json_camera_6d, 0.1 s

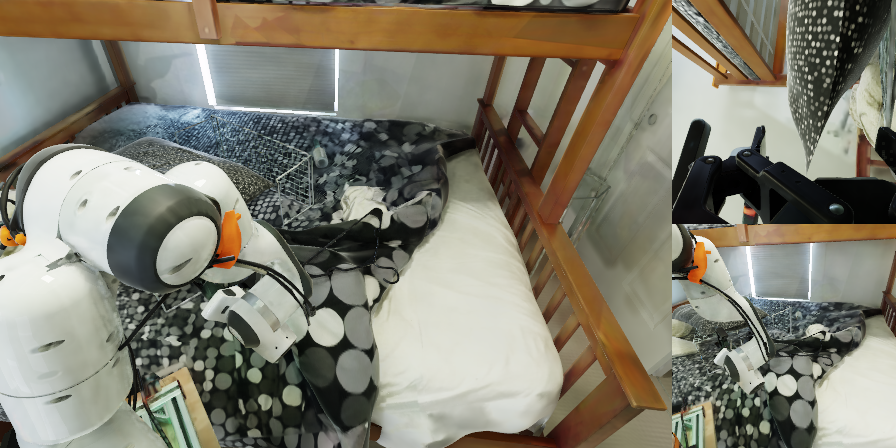R -366 65 850, -75 -59 28, -25 65 72, 89. Camera 906, 0 -76 -65
{"arm": {"position": [-0.366, 0.065, 0.850], "rotation": [0.609, -0.475, 0.635, -0.245, 0.648, 0.721], "gripper": 0.089}}

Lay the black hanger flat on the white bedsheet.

{"arm": {"position": [-0.348, 0.073, 0.838], "rotation": [0.602, -0.479, 0.639, -0.247, 0.650, 0.719], "gripper": 0.089}}
